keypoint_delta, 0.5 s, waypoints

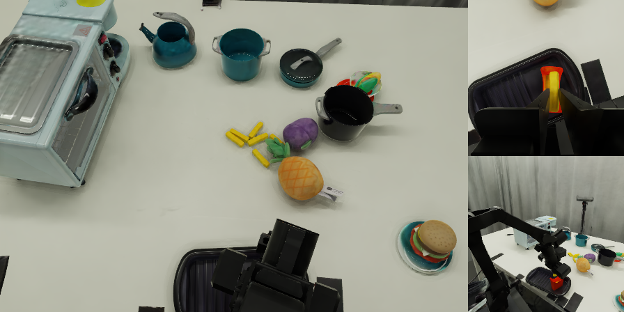R 67 663 129, 13 93 34, 93 0 -36, 10. Camera 769, 0 87 49, 100 0 0

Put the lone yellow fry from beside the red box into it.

R499516498505498503497498506
